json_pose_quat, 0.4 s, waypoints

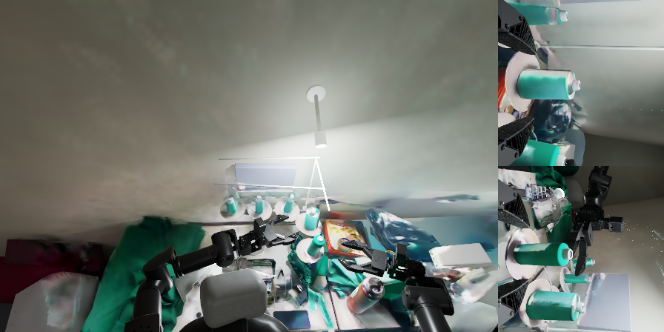R 346 -418 362, 44 87 -21, 88 -47 -7, 68. L 482 -251 352, 42 -90 -10, -90 -43 6, 82. Camera -69 -56 1338, 68 0 -73, -2 -100 -2
{"right": {"position": [0.346, -0.418, 0.362], "rotation": [0.347, -0.675, -0.383, -0.526], "gripper": 0.068}, "left": {"position": [0.482, -0.251, 0.352], "rotation": [0.378, 0.638, -0.377, 0.554], "gripper": 0.082}}

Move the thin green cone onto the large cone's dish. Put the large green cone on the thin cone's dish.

{"done": true}
